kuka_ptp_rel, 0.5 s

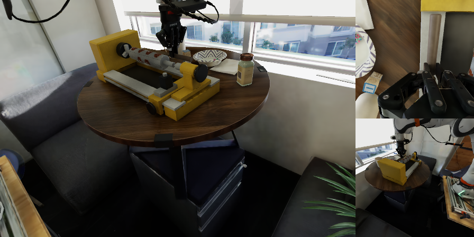R joints -5 42 2 -62 -1 104 -90, 745 -41 110, -4 0 -100, -100 5 4, 19. Camera 218 -588 370, 54 59 -60, 67 -73 -11

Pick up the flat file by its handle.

PTP_REL {A1 -1.95, A2 -17.04, A3 0.55, A4 -20.98, A5 3.39, A6 9.80, A7 -2.43}
GRIP(0.0)
